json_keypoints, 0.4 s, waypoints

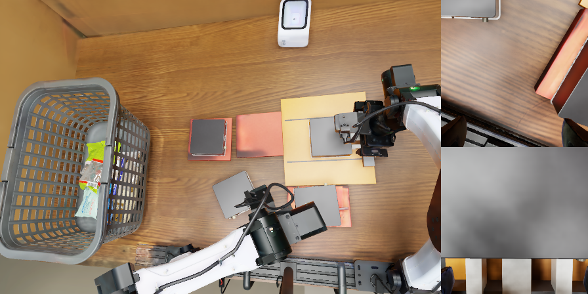R 353 -179 31, -1 32 -95, 100 3 0, 93. L 107 36 101, 5 2 -100, 45 -89 0, 68. Camera 145 -11 858, 21 24 -95, 4 -97 -24
{"right": {"points": [354.8, -217.5, 144.6, 296.5, -180.7, 31.1, 409.9, -176.7, 30.9]}, "left": {"points": [101.4, 33.6, 220.6, 126.9, -2.7, 100.8, 87.1, 75.4, 100.7]}}

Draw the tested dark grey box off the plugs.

{"right": {"points": [354.2, -192.5, 141.6, 298.9, -155.3, 28.6, 405.2, -153.2, 27.3]}, "left": {"points": [101.4, 33.6, 220.5, 127.0, -2.9, 100.7, 87.0, 75.6, 100.7]}}
